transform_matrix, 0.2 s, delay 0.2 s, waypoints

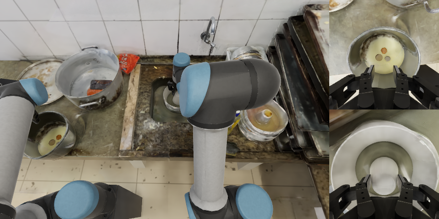R 563 -64 -21, 0 1 -100, -43 -90 -1, 48. L 283 537 227, 1 0 -100, -14 -99 0, 36. Camera -29 -19 885, 48 3 -88, 2 -100 -2
right matrix: 0.902 -0.432 0.002 0.563 -0.432 -0.902 0.006 -0.064 -0.001 -0.006 -1.000 -0.021; gripper: 0.048
left matrix: 0.989 -0.145 0.007 0.283 -0.145 -0.989 -0.002 0.537 0.008 0.001 -1.000 0.227; gripper: 0.036

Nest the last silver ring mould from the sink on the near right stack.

right matrix: 0.899 -0.439 0.001 0.563 -0.439 -0.899 0.004 -0.064 0.000 -0.004 -1.000 -0.011; gripper: 0.035
left matrix: 0.989 -0.147 0.002 0.283 -0.147 -0.989 -0.005 0.536 0.002 0.005 -1.000 0.226
